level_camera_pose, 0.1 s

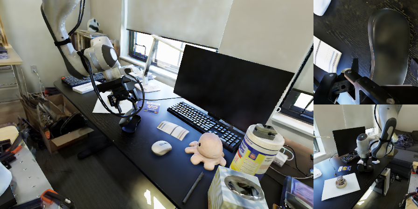R -86 402 683, 42 90 -9, -88 43 18, 83. Camera 491, 6 45 89, 99 -13 0
R478600421542590491412543518083

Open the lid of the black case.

R479597421522598496404522518043
